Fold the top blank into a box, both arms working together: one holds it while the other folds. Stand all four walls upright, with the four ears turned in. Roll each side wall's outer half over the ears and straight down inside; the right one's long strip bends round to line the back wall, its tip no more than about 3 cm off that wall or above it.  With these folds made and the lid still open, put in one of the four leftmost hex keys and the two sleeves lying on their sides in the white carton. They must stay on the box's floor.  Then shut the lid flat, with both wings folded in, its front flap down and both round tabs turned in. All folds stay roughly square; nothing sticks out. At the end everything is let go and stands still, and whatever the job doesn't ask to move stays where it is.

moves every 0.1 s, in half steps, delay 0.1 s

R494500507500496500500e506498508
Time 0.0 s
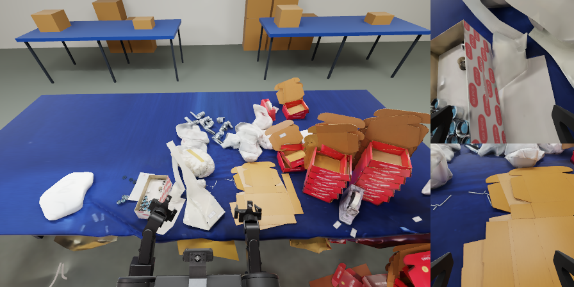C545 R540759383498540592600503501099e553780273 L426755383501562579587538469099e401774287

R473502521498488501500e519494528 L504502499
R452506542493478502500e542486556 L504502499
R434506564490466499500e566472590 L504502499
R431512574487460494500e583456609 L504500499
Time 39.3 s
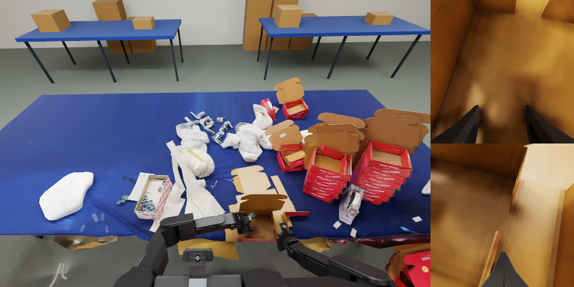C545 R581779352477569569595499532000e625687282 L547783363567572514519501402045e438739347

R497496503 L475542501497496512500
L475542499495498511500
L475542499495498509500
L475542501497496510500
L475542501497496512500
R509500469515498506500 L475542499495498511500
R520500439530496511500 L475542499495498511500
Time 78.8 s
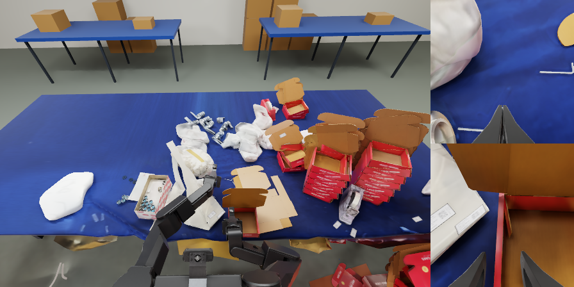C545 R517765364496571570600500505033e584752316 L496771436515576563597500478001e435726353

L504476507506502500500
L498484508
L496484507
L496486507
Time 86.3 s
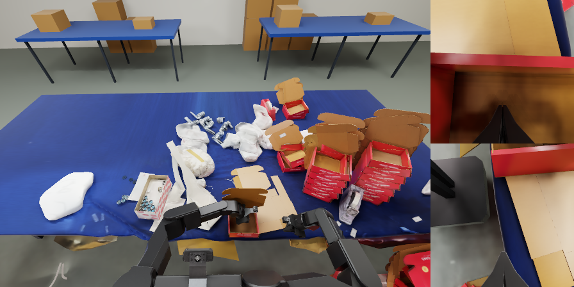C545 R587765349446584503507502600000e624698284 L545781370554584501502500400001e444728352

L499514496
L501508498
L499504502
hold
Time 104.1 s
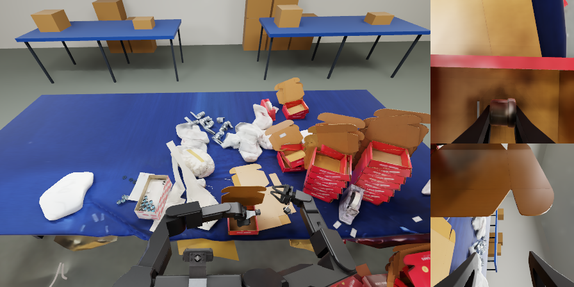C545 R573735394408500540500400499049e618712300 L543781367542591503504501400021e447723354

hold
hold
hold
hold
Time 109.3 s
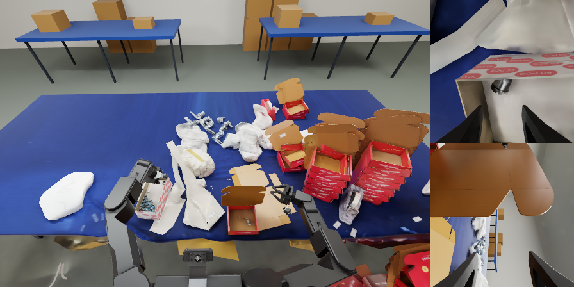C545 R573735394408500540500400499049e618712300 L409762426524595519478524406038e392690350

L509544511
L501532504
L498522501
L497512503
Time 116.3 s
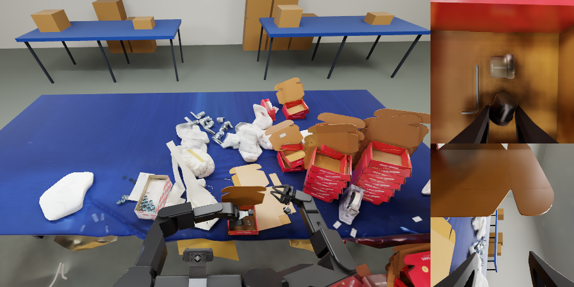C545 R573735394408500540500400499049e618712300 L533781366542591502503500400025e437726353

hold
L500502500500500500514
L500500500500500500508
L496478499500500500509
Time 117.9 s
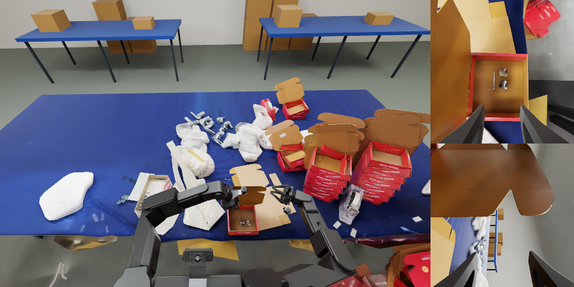C545 R573735394408500540500400499049e618712300 L526731368557582500503498400035e422708358

L504418566506500500508e511412512
L521450600502494507512e540406512
L532468613507494512509
L522488573500494506506
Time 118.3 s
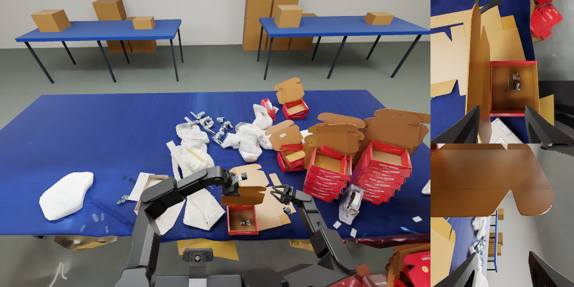C545 R573735394408500540500400499049e618712300 L526716378558581502501501400044e424694360

L505496533498492501500
L491494508
L493492502
L493492502
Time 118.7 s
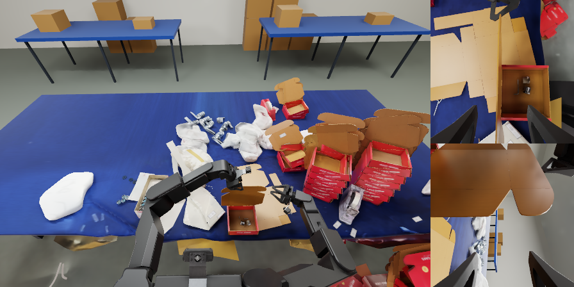C545 R573735394408500540500400499049e618712300 L531715387556583503503501400049e431690360

L493492502
L493494502
L493496502
L498496499
L500496500
L501496498
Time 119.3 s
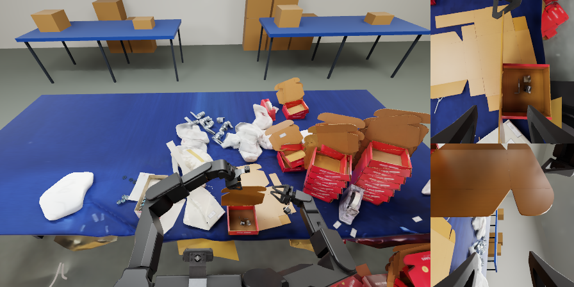C545 R573735394408500540500400499049e618712300 L529715387556583503504501400049e430690360

L501496498
L501496498
hold
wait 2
R499500502 L508520500500502500491
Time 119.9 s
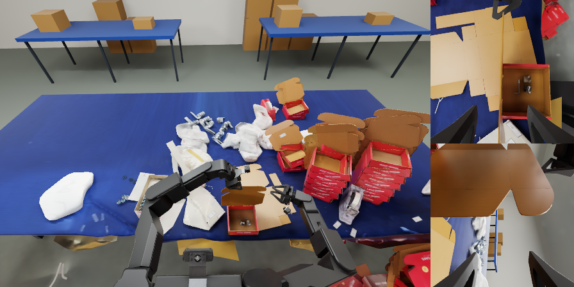C545 R573735394408500540500400499050e618712300 L530714387556583503504501400049e430689360

R501500502 L514540502500502500491
R501500502 L518558503499500502484
R505500504 L521568500495500503490e519522499
R503500505 L517550499495500503483e518510501
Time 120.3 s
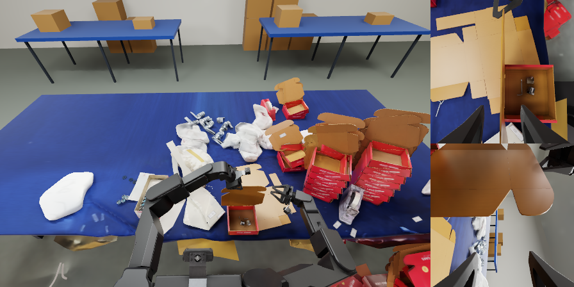C545 R574735394408500539500400499050e618712300 L531719388557582504503503400033e431691360

R502498507 L510526501497498503489
R496498507 L505508504498498499484
R488498507 L506508502498498499491
R477498506 L503508503498498499488
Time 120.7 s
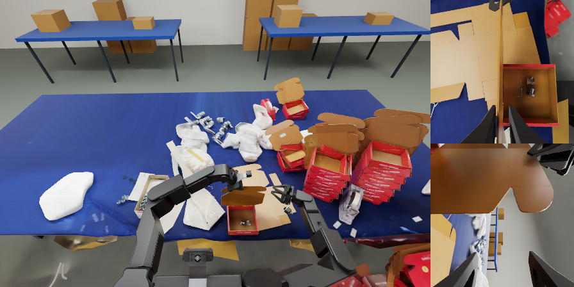C545 R574735394408500540499400499050e618712300 L532723387556583504503503400009e432691360

R468498503 L504508501498500499495
R446496499 L504508501e504492499
R428498498 L504506501e504490499
R437502473499494502500 L500508500
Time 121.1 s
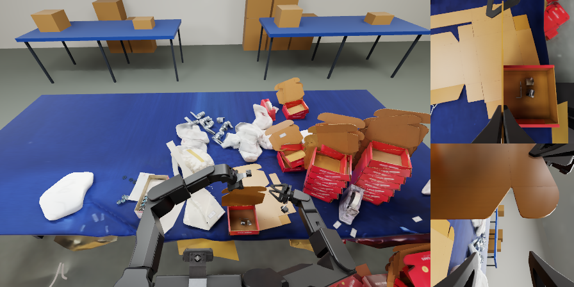C545 R570735395410500543499400498050e618712300 L533723388557582503503502400002e432691360

R455506456498494501500 L500506500
R475510443496494499500 L502504501
R488508442 L502504501
R475506449 L500504500
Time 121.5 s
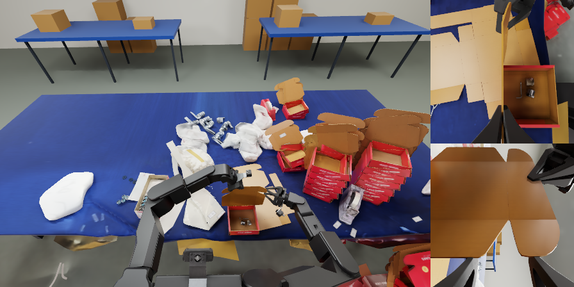C545 R563734389409500541499400498050e619710297 L533723388557582503503502400002e432690360

R466508453 L501504498
R458506457 L501504498
R457508461 L501504498
R467508472 L501504498499500502514
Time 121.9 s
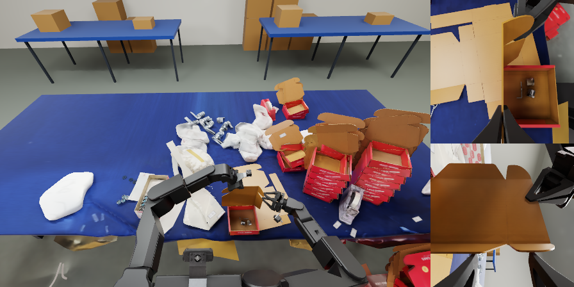C545 R559734382409500541499400498050e621708292 L533723388557582503503502400002e433690360

R478508481 L501504498499500502506
R506500493 L501502498500500500517
R525494499 L500492500501500498512
R538484507 L498492499501500498527e496486499
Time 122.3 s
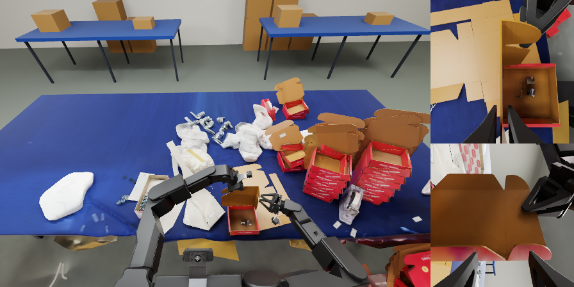C545 R556733379408499539500400498050e622707292 L533724388556583503503502400014e433690360

R544478515 L498492499501500498520e496486501
R535464516481506494500 L470468502501500502514
R528454519461508491500 L448438500
R514438510454504487500 L427432506514508489500
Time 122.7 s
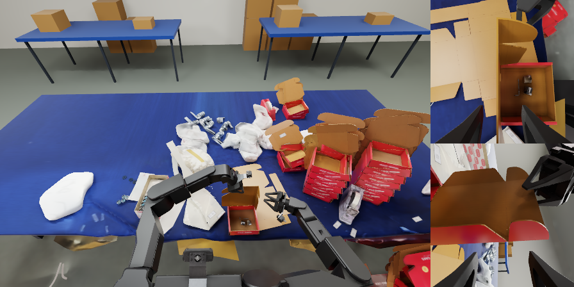C545 R563732381409508540497401514050e622703290 L531723387555584501503500400038e431689360

R494438507448502487500 L424442503522516481500
R482434505446502486500 L419478499532526476500
R481434507446502486500 L421496498542536471500
R469434514445502490500 L419514493538538469500
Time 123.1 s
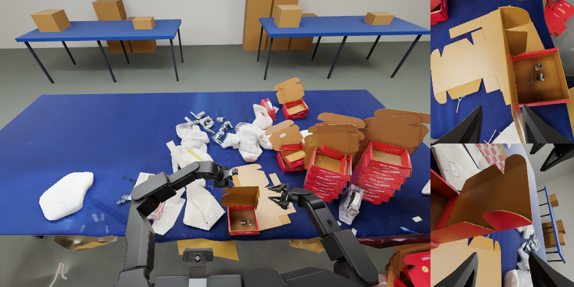C545 R564723382413536535488418556050e623695292 L516714389565575510489522403039e414688358

R465442521445502490500 L423518494536538469500e413580469
R464458525443504488500 L435514494539538467500e432590468
R461466526443506490500e456452600 L447510495537536465500
R453482526444514484500e453398582 L457518492542528469500
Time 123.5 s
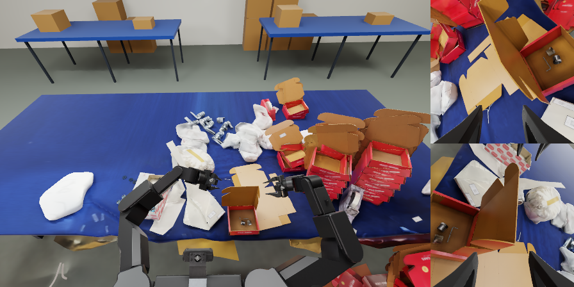C545 R557713383418554516484450585050e618690307 L502718391581557510471555422039e398702352

R461502528445526467500 L463518491547520466500
R447524526441530458500 L476528483549520466506
R420534525434534456500e383332589 L483536480551518469506
R434530518451522461500e402378573 L491542481553516469506e471574450
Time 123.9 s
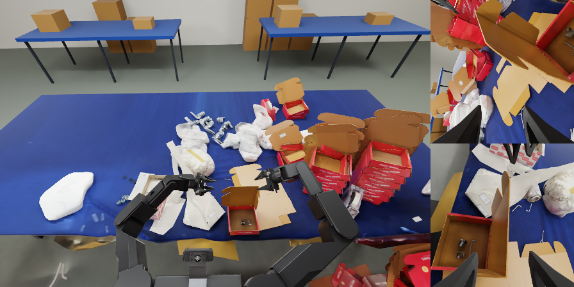C545 R546711386425566506491481598050e609672319 L495723394593533516478586453042e390719343

R466522511469514470500e434426548 L493556481550516473500e485576452
R503516505492504483500 L499566481548516472506
R516508503 L496566491548514472505
R510508501 L493552502523506486500
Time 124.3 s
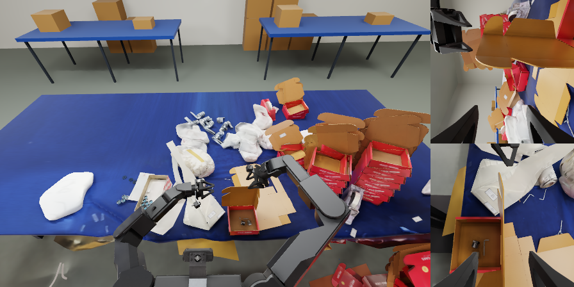C545 R538713388436577499496498600050e598658327 L494729391599504513497600498048e388733335

R502508501 L498540508
R502508501 L505506497
R502506499 L505496497
L505498497
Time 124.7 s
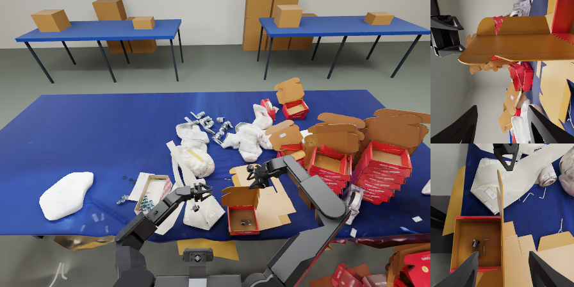C545 R539713388436577499496498600050e598658327 L493735392599501513499600502049e388738333

L505498497
L502498499
hold
hold
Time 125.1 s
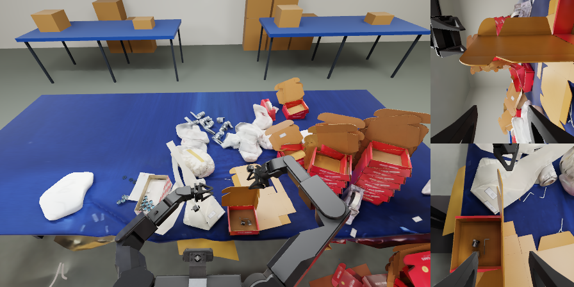C545 R539714388436577499496498600050e598659327 L494735392599500512500600502049e389738333

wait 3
R496516501498498499492
R492532500498496499492 L499500498
R484546499498496499487
R475542499501498502492 L499500498500498500500
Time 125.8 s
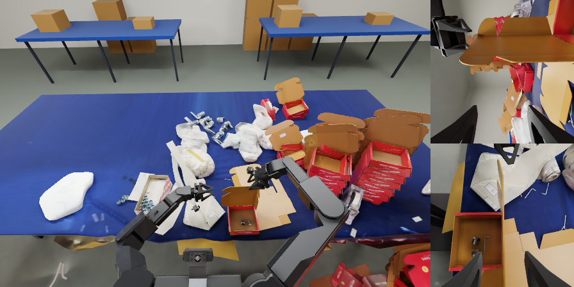C545 R540719388437578498496499600040e598661328 L494735392599500512500600502049e389737333

R478526498501498502486e507528506 L499500496
R480514490499496504491 L500500492
R487502494501498504485 L504502495
R492496498501498502490 L510498495
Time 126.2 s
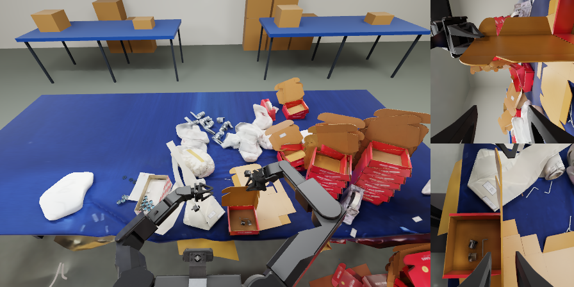C545 R537725389437577498496499600021e599666330 L494735392599500512500600502049e389737333

R492494498501496502488 L518498495500498500500
R492496498500498500494 L522500496
R492498500500498500492 L543498494
R492496498 L557498496
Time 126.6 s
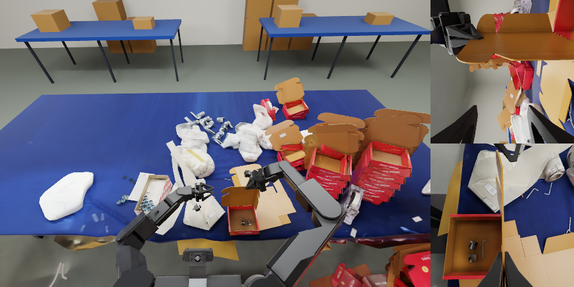C545 R537724388436577498496499600002e599666329 L495735392599500514500600501049e390738333

R496498501 L556498487
R496498499 L540498483
R496498499 L522500469
R496498501 L517498455
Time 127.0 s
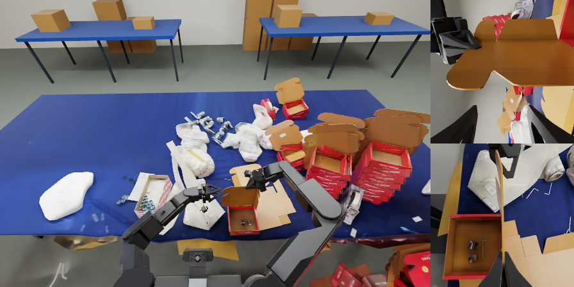C545 R537724388436577498496499600001e599666330 L504735391599500515500600501049e395740336

L521498443
L522506444
L529506450
L534502454
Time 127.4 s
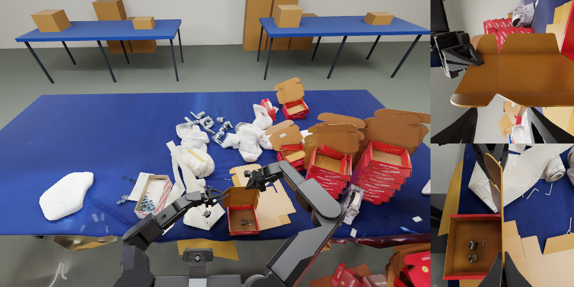C545 R537724388436577498495499600002e599666330 L508734383599500514500600501049e396741334

L535502464
L541500468
L528500475
L513500485
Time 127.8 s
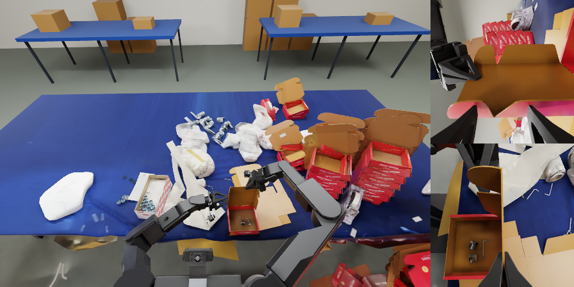C545 R537724388436577498495499600002e599666330 L513735379599500514500600502049e398743335

L503502490
L502504492
L502502492
L502502492
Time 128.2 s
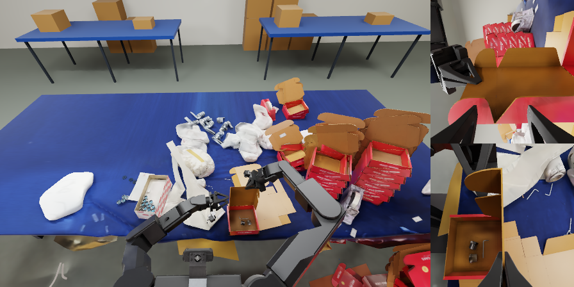C545 R537724388436577497495499600002e599666330 L514735378599500514500600502049e399743335

L502502494
L501500496
hold
hold
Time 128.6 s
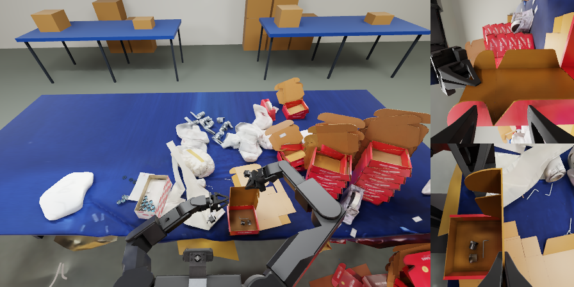C545 R537724388436577498495499600002e599666330 L514735377599500514500600502049e399744334

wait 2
L508500500
L514500502
L513500500
L505502504
L468498518
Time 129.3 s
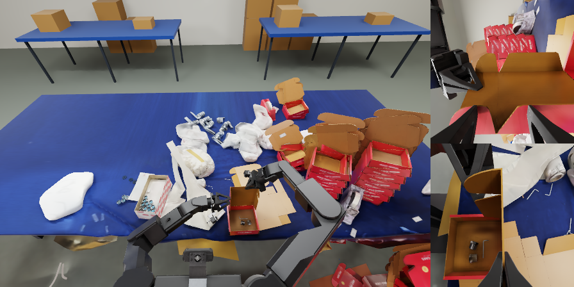C545 R537724388436577497495499600002e599666330 L516734377599499513500600502049e400744335

L435492531
R502500492512500501499 L428490541490494505500
R502500486522500502499 L434484548481488509500
R502502463534500506499 L462466537470490510488
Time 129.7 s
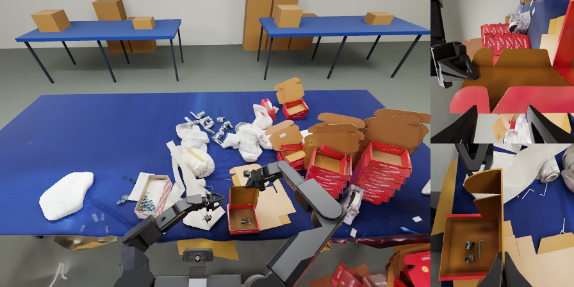C545 R536724389437577503495492600002e601667327 L508736379599504513497600494049e395742334

R503510453544500505499 L472456533461490514488
R496508436546494505499 L477448535460488515484
R490510435547492503499 L481446543462486516493
R487514438547492503499 L488450540461486514487
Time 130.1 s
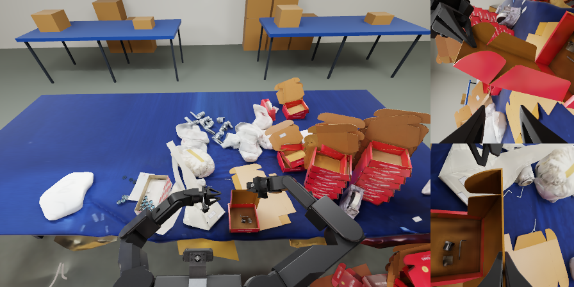C545 R538724386436572527498463593002e612673315 L504733383597518516488593465034e393736337

R489518438547494503499 L496454543457486512492
R493522440545494503499 L495460546454486514487
R493524440545494503499 L492462550454484514492
R493528444544496505499 L492466550454482514490
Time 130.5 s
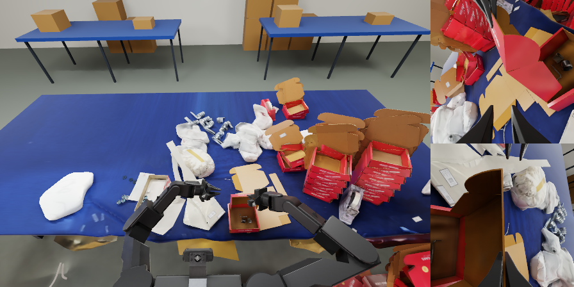C545 R538726378435553554497427568002e620681299 L503726386592537513481571432015e398728344

R493532446543496504499 L492474543452484515495
R495540446539498503499 L493484540465488513492
R496544449539498503499 L492494533478490512500
R499548454539498503499 L496500520486494506500
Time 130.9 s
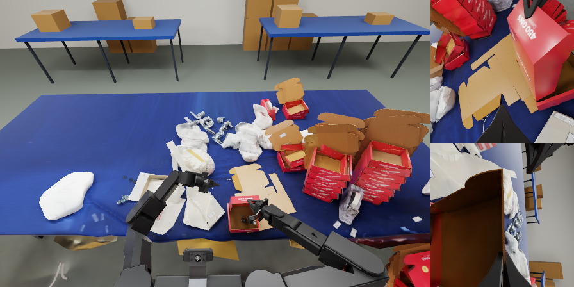C545 R538727372433526569498406534002e623685292 L502721391588548507482547414000e401720349

R500548458539500503499 L495502517499496504500
R503552468539500501499 L506502508490494505500
R505554476539500501499 L519506499478494510500
R506558485539502501499 L536518490468492518500
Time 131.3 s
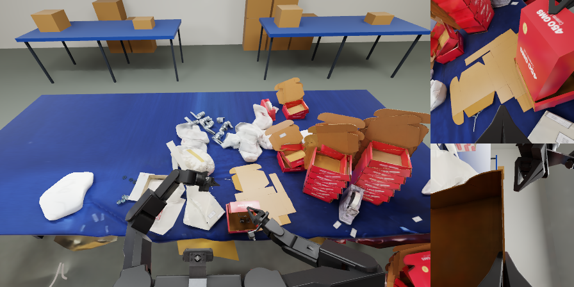C545 R537730364431497572501400497002e622691294 L503722391586552505482539409000e403717350

R508558488539502501499 L546522486456490523500
R507558490542502500499 L549530481455492526500
R508554494544504500499 L548530485455488526500e558482521
R510548501546504501499 L548528485455488525500e560492517
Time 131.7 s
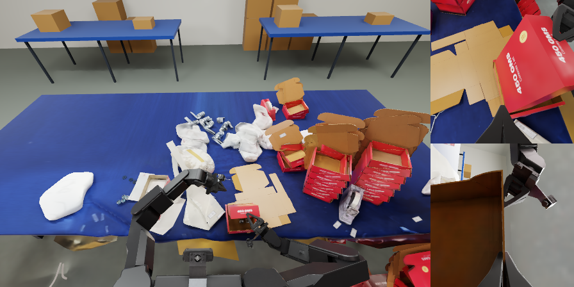C545 R536737360431471566503407462002e619703303 L512727386577564492485506401000e411712354

R509544505548504499499 L549526483454490522500
R509532511525506499499e487550500 L549532483453488524500
R511520514502506499499e498522493 L548526487453488524500
R512504503 L548524485453488524500e563468514
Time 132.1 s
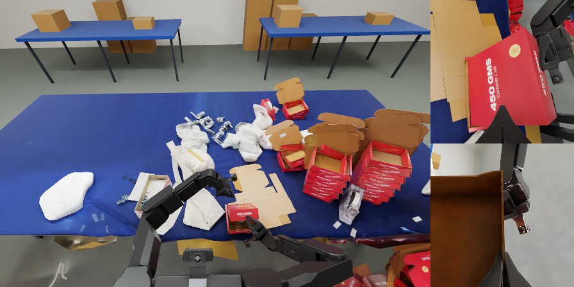C545 R536743360432454557504420440002e615715306 L522733380567569473493469405000e422712357

R507502498 L549526489455486525500e567462513
R507502498 L524518505478492519500
R507504498 L506504514494496507500
R504504499 L494500519
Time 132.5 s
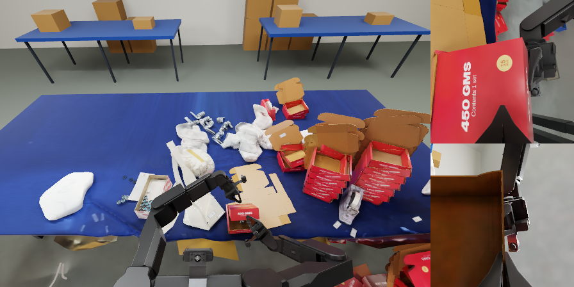C545 R537743360433454558503420440002e615715306 L530737375560568458502446416000e432709359

R502504499 L495498517
L493496517
L493496517
L494496513
